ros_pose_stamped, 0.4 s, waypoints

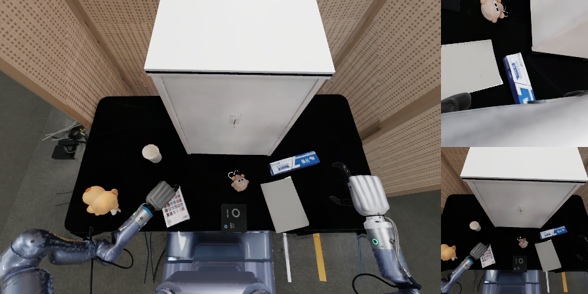R 316 -394 280, 40 43 -81, 91 -5 42, 96, tips -12 78 136, -17 158 142, -21 85 84, -35 80 71, -51 87 61. L 322 221 17, 16 21 -97, 77 -64 -1, 90, tips -18 83 133, -12 159 137, 6 84 83, 22 84 71, 39 90 64. Camera 193 -25 891, 38 0 -93, -1 -100 0
right_pose: {position: {x: 0.3162, y: -0.3944, z: 0.2796}, orientation: {x: -0.655, y: -0.690, z: -0.308, w: 0.006}}
right_gripper: {position: 0.0959}
right_thumb: {thumb_x: -0.0119, thumb_y: 0.0784, thumb_z: 0.1356}
right_index: {index_x: -0.0168, index_y: 0.1583, index_z: 0.1419}
right_middle: {middle_x: -0.0207, middle_y: 0.0853, middle_z: 0.0839}
right_ring: {ring_x: -0.0349, ring_y: 0.0805, ring_z: 0.0714}
right_little: {little_x: -0.0510, little_y: 0.0874, little_z: 0.0606}
left_pose: {position: {x: 0.3216, y: 0.2211, z: 0.0173}, orientation: {x: -0.898, y: -0.420, z: -0.118, w: 0.059}}
left_gripper: {position: 0.0904}
left_thumb: {thumb_x: -0.0175, thumb_y: 0.0831, thumb_z: 0.1332}
left_index: {index_x: -0.0125, index_y: 0.1586, index_z: 0.1366}
left_middle: {middle_x: 0.0063, middle_y: 0.0838, middle_z: 0.0833}
left_ring: {ring_x: 0.0224, ring_y: 0.0842, ring_z: 0.0709}
left_little: {little_x: 0.0394, little_y: 0.0902, little_z: 0.0638}

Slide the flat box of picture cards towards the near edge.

right_pose: {position: {x: 0.3223, y: -0.3938, z: 0.2731}, orientation: {x: -0.657, y: -0.696, z: -0.291, w: 0.008}}
right_gripper: {position: 0.0862}
right_thumb: {thumb_x: -0.0118, thumb_y: 0.0795, thumb_z: 0.1349}
right_index: {index_x: -0.0172, index_y: 0.1566, index_z: 0.1422}
left_pose: {position: {x: 0.3230, y: 0.2238, z: 0.0230}, orientation: {x: -0.899, y: -0.419, z: -0.116, w: 0.061}}
left_gripper: {position: 0.0948}
left_thumb: {thumb_x: -0.0175, thumb_y: 0.0839, thumb_z: 0.1327}
